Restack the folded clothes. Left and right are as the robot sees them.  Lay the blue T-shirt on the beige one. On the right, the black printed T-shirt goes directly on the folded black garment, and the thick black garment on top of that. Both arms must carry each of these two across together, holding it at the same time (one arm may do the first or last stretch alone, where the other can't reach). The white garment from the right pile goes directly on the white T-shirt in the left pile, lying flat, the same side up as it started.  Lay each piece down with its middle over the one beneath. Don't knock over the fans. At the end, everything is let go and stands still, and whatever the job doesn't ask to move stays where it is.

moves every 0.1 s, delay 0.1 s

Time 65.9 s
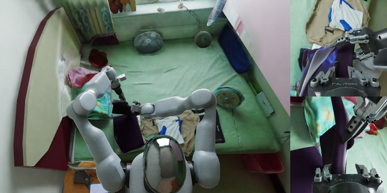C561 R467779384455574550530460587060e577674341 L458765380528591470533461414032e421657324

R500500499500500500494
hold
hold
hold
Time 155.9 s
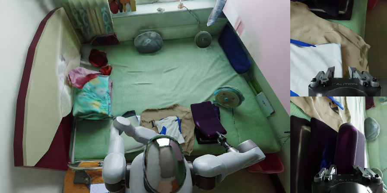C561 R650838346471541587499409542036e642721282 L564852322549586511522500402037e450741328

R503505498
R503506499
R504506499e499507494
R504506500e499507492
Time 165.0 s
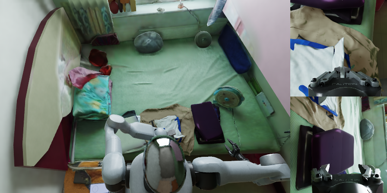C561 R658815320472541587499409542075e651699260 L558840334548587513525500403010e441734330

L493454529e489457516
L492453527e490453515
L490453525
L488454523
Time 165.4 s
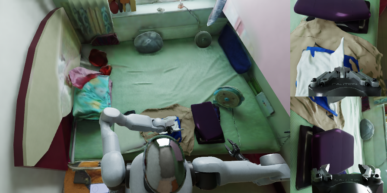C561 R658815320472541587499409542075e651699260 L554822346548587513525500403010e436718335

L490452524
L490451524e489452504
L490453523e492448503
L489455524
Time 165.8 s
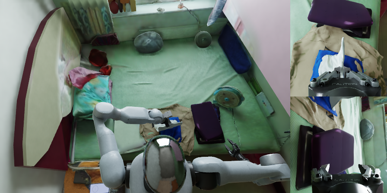C561 R658815320472541587499409542075e651699260 L549803356548587512525500403010e430702336

L490464518
L493468516
L497476511e502467499
L498483508e506465500
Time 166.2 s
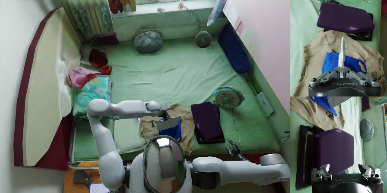C561 R658815320472541587499409542075e651699260 L545791362548587512525500403010e427691336

L498492505
L499498501
L501498501
L502497501
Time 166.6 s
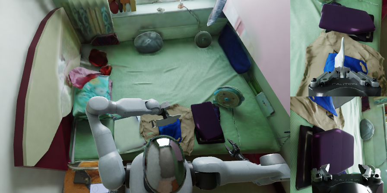C561 R658815320472541587499409542075e651699260 L544787364548587512525500403010e428683336

L502497501
L502497501
L501498501
L501498501
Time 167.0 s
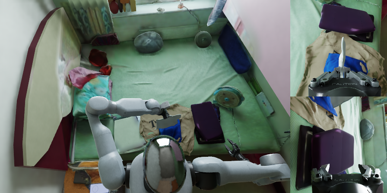C561 R658815320472541587499409542075e651699260 L544787364548587513525500403010e429683336

hold
hold
hold
hold
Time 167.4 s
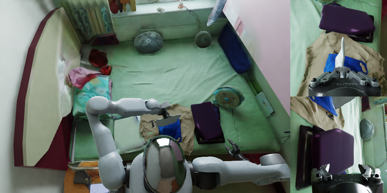C561 R658815320472541587499409542075e651699260 L544787364549587513525500403010e429682336

hold
hold
hold
hold
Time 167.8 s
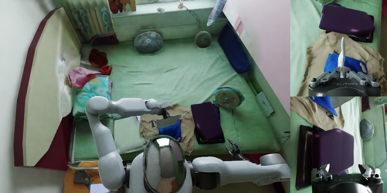C561 R658815320472541587499409542075e651699260 L544787364549587513525500403010e429682336

hold
hold
hold
hold
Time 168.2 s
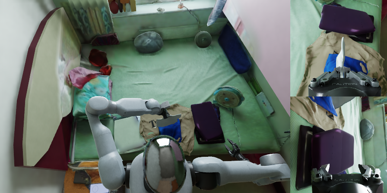C561 R658815320472541587499409542075e651699260 L544787364549586513525500403010e429682336

hold
hold
hold
hold
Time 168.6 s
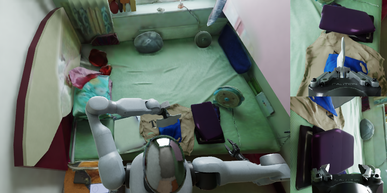C561 R658815320472541587499409542075e651699260 L544787364549586513525500403010e429682336

hold
hold
hold
hold
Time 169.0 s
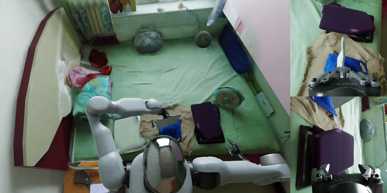C561 R658815320472541587499409542075e651699260 L544787364549586513525500403010e429682336

hold
hold
hold
hold
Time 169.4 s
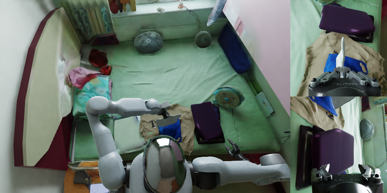C561 R658815320472541587499409542075e651699260 L544787364549586513525500403010e429682336

hold
hold
hold
hold
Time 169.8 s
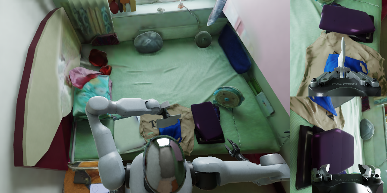C561 R658815320472541587499409542075e651699260 L544787364549586513525500403010e429682336

hold
hold
hold
hold
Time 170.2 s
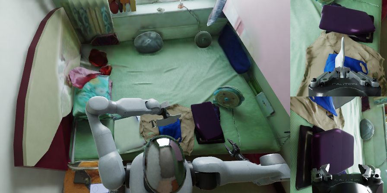C561 R658815320472541587499409542075e651699260 L544787364549586513525500403010e428682335

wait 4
L495500501
L490499502
L479498504501501500492e491479493
L471498504e488473490
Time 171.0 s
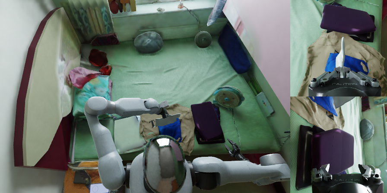C561 R658815320472541587499409542075e651699260 L542786365549586513525501403010e426681334

L464498506502501501492
L464499505
L467498504
L467497506501500501492e485482486
